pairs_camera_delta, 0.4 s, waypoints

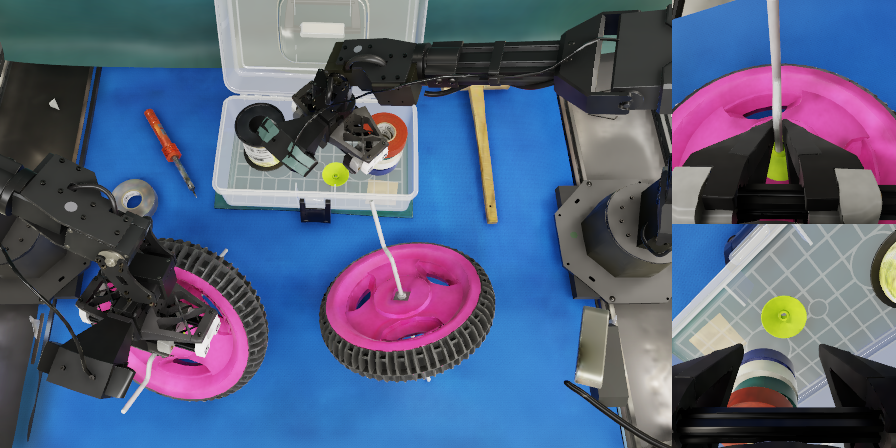R 2 -107 807, -4 40 92, -71 -65 25, 56. L -218 156 643, -9 68 73, -96 -25 12, 2. Camera 805, -1 -35 -93

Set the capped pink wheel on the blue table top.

R: position x=+0 y=+0 z=+0 grip=+2 | L: position x=+5 y=+12 z=+12 rotation rx=-1.3 ry=-0.3 rz=+1.0 grip=-2
